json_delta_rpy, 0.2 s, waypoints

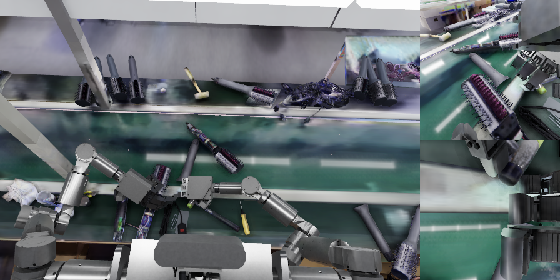R 367 46 21, 10 -2 -100, -52 -85 -3, 11, tips -60 -73 131, -64 -105 128, -31 -90 87, -6 -90 65. L 357 219 157, 60 -8 -80, -20 -98 -6, 128, tips -62 48 146, -94 191 126, -74 219 119, -11 105 33. Camera -14 -9 1227, 48 -1 -87, 3 -100 2

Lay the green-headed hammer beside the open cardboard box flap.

{"right": {"position": {"x": 0.3, "y": -1.3, "z": 5.6}, "rotation": {"roll": -0.2, "pitch": -0.4, "yaw": 0.0}, "grip": 0.04, "thumb": {"thumb_x": -0.2, "thumb_y": 0.0, "thumb_z": 0.0}, "index": {"index_x": 0.1, "index_y": 0.1, "index_z": -0.1}, "middle": {"middle_x": 0.0, "middle_y": 0.0, "middle_z": -0.1}, "ring": {"ring_x": -0.1, "ring_y": 0.2, "ring_z": -0.7}}, "left": {"position": {"x": 0.0, "y": 0.1, "z": 0.1}, "rotation": {"roll": -0.1, "pitch": -0.1, "yaw": 0.0}, "thumb": {"thumb_x": 0.3, "thumb_y": 0.0, "thumb_z": -0.1}, "index": {"index_x": 0.4, "index_y": -0.7, "index_z": 0.2}, "middle": {"middle_x": -0.1, "middle_y": 0.1, "middle_z": -0.1}, "ring": {"ring_x": -0.1, "ring_y": 0.0, "ring_z": -0.4}}}
